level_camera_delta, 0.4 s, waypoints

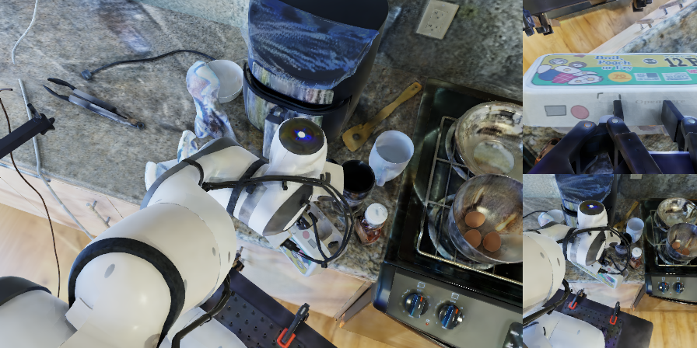R 54 922 350, -1 100 2, -62 -2 79, 41. Camera 1040, 0 90 43, 100 0 0

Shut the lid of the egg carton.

R471510471491500505499
